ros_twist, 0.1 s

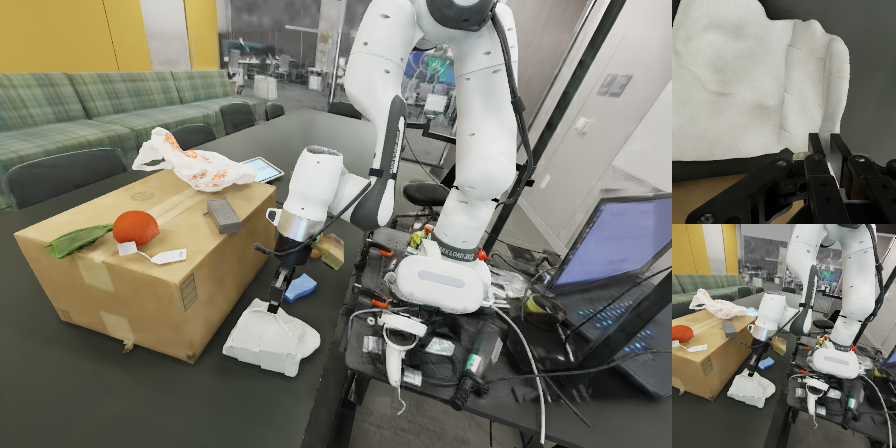R 360 296 179, 9 35 -93, -17 93 33, 8. Camera 195 657 654, 15 -83 -53, -95 -27 16

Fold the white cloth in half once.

twist: {linear: {x: 0.013, y: -0.131, z: -0.059}, angular: {x: 0.48, y: 0.04, z: -0.02}}
gripper: {position: 0.000}
